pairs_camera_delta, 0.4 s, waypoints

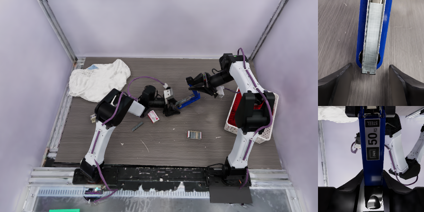R 151 -91 900, -79 35 51, 4 86 -51, 25. L 103 7 1066, 98 3 19, 8 82 -57, 55. Camera 948, -1 -50 -86

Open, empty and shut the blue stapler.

R: position x=+0 y=+1 z=+4 rotation rx=-0.2 ry=+0.0 rz=+0.2 grip=-25 | L: position x=+3 y=-13 z=-19 rotation rx=+3.6 ry=+3.3 rz=-0.3 grip=+1
